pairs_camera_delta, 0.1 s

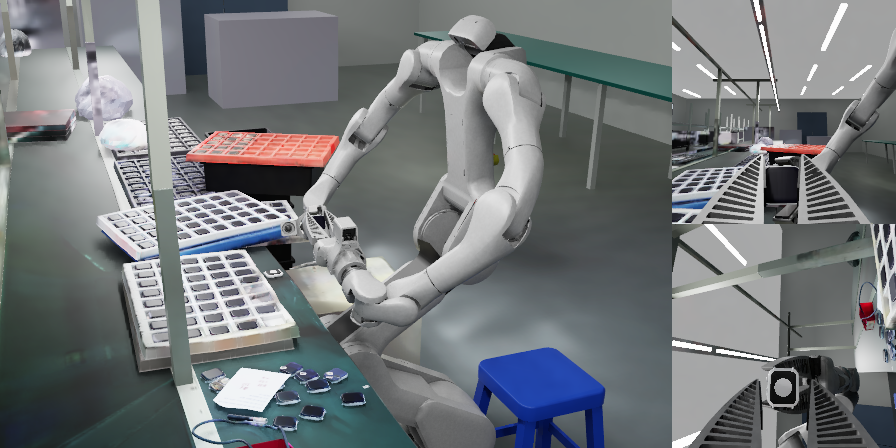R -52 1 1938, 1 -1 -100, 12 99 -1, 52. L -43 -15 1895, -33 -52 78, 94 -12 32, 36. Camera 861, 0 -94 -34

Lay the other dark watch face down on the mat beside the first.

R: position x=+3 y=-2 z=-12 rotation rx=-0.3 ry=+0.2 rz=-0.1 grip=+2 | L: rotation rx=-0.1 ry=+0.0 rz=-0.1 grip=-2
